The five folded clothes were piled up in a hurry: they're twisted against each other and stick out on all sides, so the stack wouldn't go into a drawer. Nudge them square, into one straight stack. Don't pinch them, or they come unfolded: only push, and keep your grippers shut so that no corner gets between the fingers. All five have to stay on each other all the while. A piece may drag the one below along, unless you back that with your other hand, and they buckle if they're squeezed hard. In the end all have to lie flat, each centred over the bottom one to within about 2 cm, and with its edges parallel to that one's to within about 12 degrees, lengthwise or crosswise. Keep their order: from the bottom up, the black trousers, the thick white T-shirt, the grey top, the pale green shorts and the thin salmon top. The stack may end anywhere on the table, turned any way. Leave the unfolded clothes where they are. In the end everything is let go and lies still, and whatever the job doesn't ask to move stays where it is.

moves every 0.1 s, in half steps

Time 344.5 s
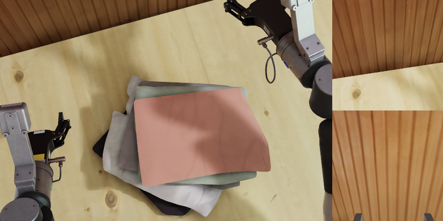C572 R534701371458526587590502543070e583728249 L436734317488558581599500515071e450726190

R513512477496488492460 L510508508492514504460
R526526455493474484460 L519516515484528507460
R545532448493472478460 L515514519481530511460
R545534448493474476461 L513514517483530511462
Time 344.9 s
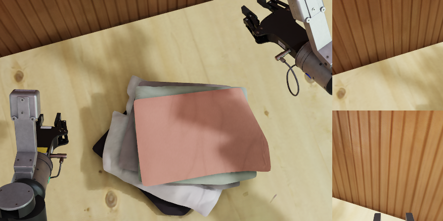C572 R537704363448533578582497556027e595726248 L439737319498565576600504499027e441723194

R541536446493472476473 L513514515483532511473e404448535
R539536446491472478490 L509516512481532513491e404440539
R539538446491472478500 L505514510481532513500
R535536446493472478500 L508514508481532511500
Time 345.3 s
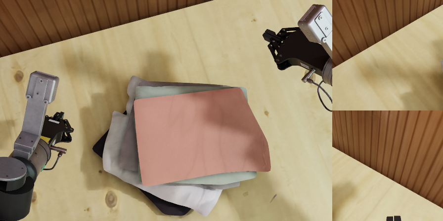C572 R543711351438546564567489573000e614718245 L444741321511574566596509474000e423712201

R535540444493472478500 L506512506481530513500
R533540444491472478500 L504510504481530513500
R533542444491472478500 L504510502481532511500e446422547
R533540444491472478500 L500510502483532513500e454422548
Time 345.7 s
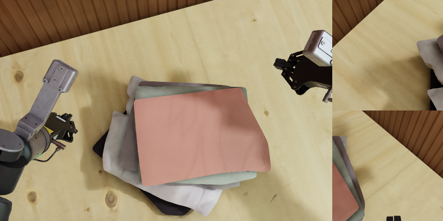C572 R549719339434559547548484586000e628708241 L447744321520584551587509451000e412699210

R531544443491472478500 L498510500483530513500
R529542443491470478500 L500508498483530511500
R529544441491470478500 L500508496483530511500
R529542443491472478500 L498508494483530511500
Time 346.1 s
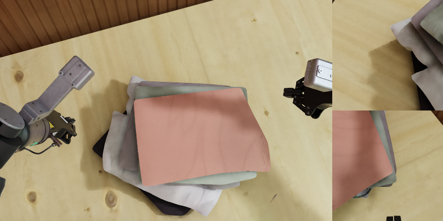C572 R555728325436572526522485596000e637697240 L448747319523592532570507429000e407687220

R518526467495484488500e528452501 L498502498490518507500
R516526467495484488500e528448505 L500502498490518507500
R521540449493474480500 L504508490486528509500
R514528465495482486500 L502504496490518505500
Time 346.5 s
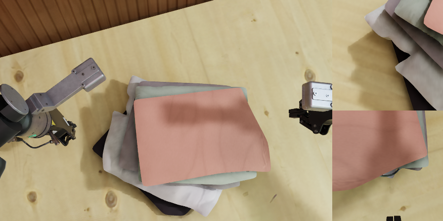C572 R558733318440579515508487599000e641688241 L448749317523595521558504419000e407681226

R512524469495486488500 L500502496492514506500
R512528461495482488500e517450511 L500506490490520505500
R512528461495480488500e517444513 L502504490490520505500e503464528
R511518475497488490500 L498502496494510504500e499466520
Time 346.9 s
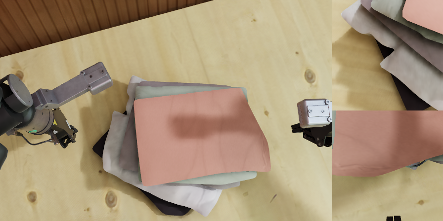C572 R560738312445584506495490599000e644680243 L449750315522597511548499412000e408677231

R507514480496492494500 L496500498496508506500
R505514478496490494500 L498500496496510504500
R505516480496490492500e507464514 L502500496496510504500
R505512482498492494500e507462514 L500502496496508504500
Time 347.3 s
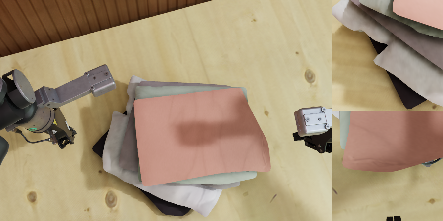C572 R561741308449586501489492599000e645676245 L449750314520598506542497409000e408673234

R505512482498492494500 L502502496496508502500e501474516
R503512484496494496500 L500502496496506502500e501470514
R503510486498494496500 L494500500496506504500
R505510488498494496500 L498500498496508502500
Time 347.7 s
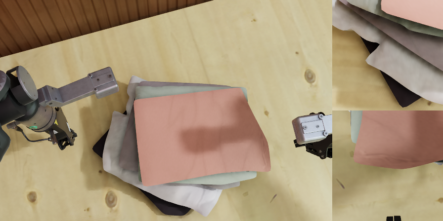C572 R562743305452588498484494599000e645672246 L449751313519598502537494407000e408670236

R500506490498494498500
R500502494
Le500484504
Re502490502 Le500486504
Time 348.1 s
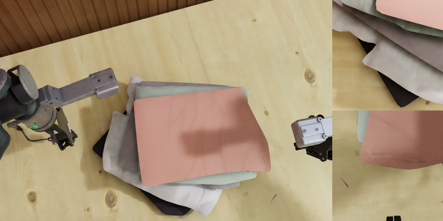C572 R562743304453588496482495598000e645671247 L449751312519598501536494407000e408668237

Re502490502 L498498502
hold
hold
hold
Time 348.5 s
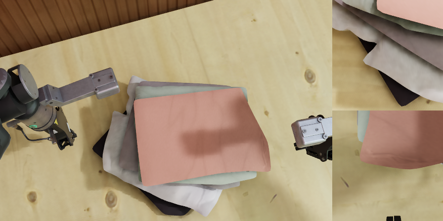C572 R562743304453588496482495598000e646670247 L449751313519598501536494407000e408668237

hold
hold
hold
hold
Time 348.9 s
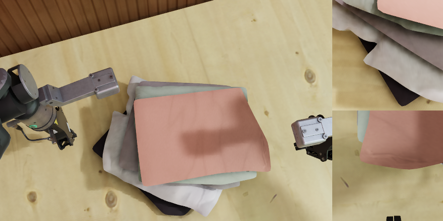C572 R562743304453588496482495598000e645667249 L449751313519598501536494407000e408668237

R486516491499496484500 L507506480498500504500
R471532481498494470500 L512512463496500508500
R477536473496488460500 L512516451496502510500
R480542465494484458500e405406629 L512518451496502510500
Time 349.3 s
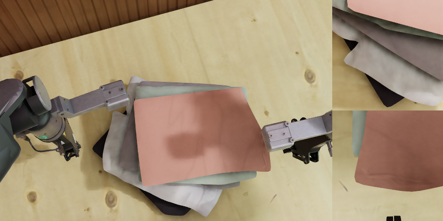C572 R556748302470595495480499598000e636643269 L451753306513599499536494407000e408667236

R460532460495488474500 L515518449494502510500e494486494
R450522463495492488500 L515518449494502508500e496484498
R447512469496494494500 L510514452496502510500
R445506473e474530535 L510514452496500510500
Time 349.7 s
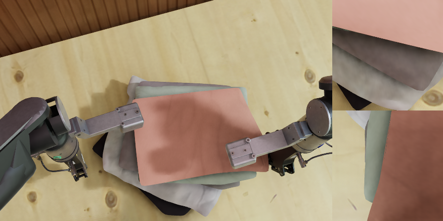C572 R546751297479598492476503597000e623640283 L454756296506600495536493407000e407666235

R449502473e485540525 L512514457496500508500
R453502474 L510514460494500506500
R463502480 L508512466496502506500
R481500487 L505508480
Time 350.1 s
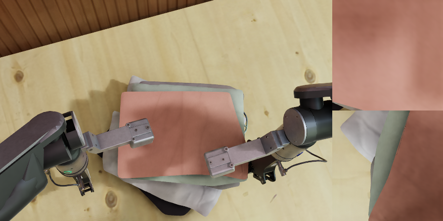C572 R538751294479597491476503597000e620645288 L456758289502600492536492407000e407666235

R485500489e500524506 L505506484e502488504
R482500491e500528506 L503506484498500502500e502486506
R481502487 L501504486498500504500
R485502489 L505504488
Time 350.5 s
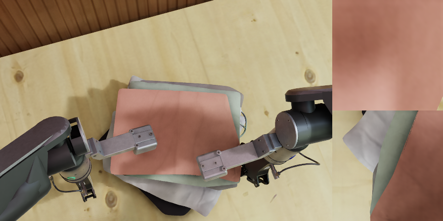C572 R535751292479597491476503597000e619648289 L457759287500600491536492407000e407665235

R486500491 L505504486498500502500
R486500493 L505506484
R484500493 L505506486498502502500
R488500493 L503504488
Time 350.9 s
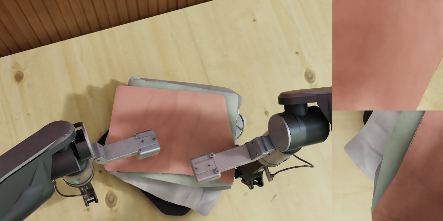C572 R532751291479597492475503597000e618652290 L457760285499600490536491407000e407665235

R494502496 L502502494
Le502492506
Le502492506
hold
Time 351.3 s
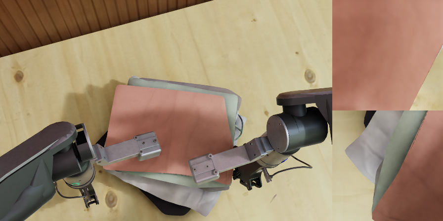C572 R532751291479597491475503597000e618653290 L458760284499599490536491407000e407664236

hold
hold
hold
R523502519508496502500
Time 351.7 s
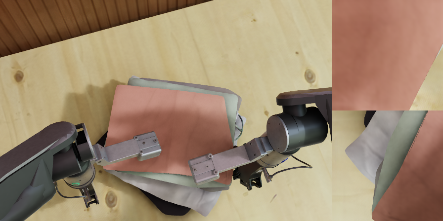C572 R532751291479597491475503597000e618653290 L458760284499599490536491407000e407664236

R546506538516492505500
R560508545516492505500
R537504526508496502500
R535504530510498504500
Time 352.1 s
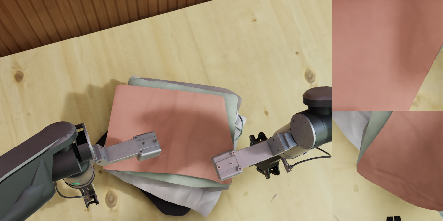C572 R541753299476597501468491594000e627652283 L458760284499599490536491407000e407664236

R544506544516492507500e536490462
R554510547516492507500e538492454 Le504486508
R545508560518490507500 Le504484508
R535508566520490507500 L496498504
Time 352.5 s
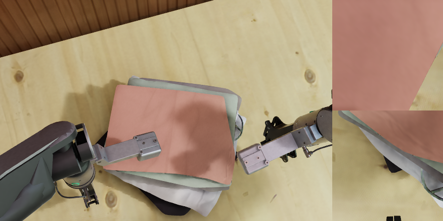C572 R548754308471595509462480590000e633651276 L458760284499599490536491407000e407662236

R527508559516492505500
R515510559514492505500
R503510568516488507500
R499512566516488507500
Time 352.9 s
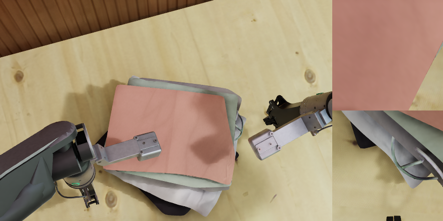C572 R550756323464591519455465582000e632651276 L458760284499599490536491407000e408662236

R495512566516488505500 Le504484508
R487512567516486505500 Le504482508
R485512567516486505500 L496500502
R465512550518486503500
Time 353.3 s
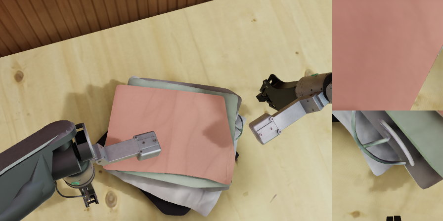C572 R547758337459587527449454572000e628652282 L458760284499599490535491407000e408660237

R444512533520488503500
R443510517514490503500
R454510492508490500500 L498500508500496500500
R455506472508488500500 L497500518500494502500e509484516
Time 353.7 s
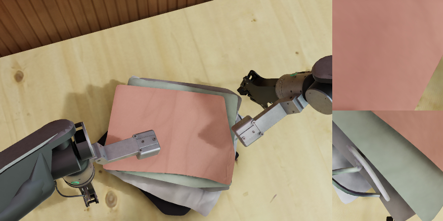C572 R537759340455583532444446563000e622652287 L458760285499599489537490408000e408660238

R462504450502486500500 L495498528500490502500e511486521
R473502443498488500500 L490498536500488502500
R481500441498488500500 L488500543502484500500
R485498439500488502500 L490500548500482500500
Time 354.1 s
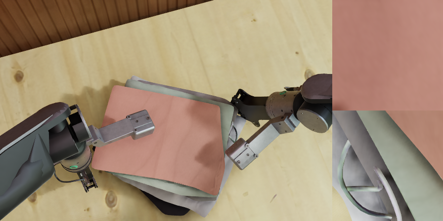C572 R532760329453583529439446557000e621652288 L456760292499599490546491412000e411659242

R493498446500490502500 L490502548500482500500e519496527
R497500450498490500500 L494500544500484500500
R496498460498492500500 L490500538500488502500
R497498476 L497500520500492500500
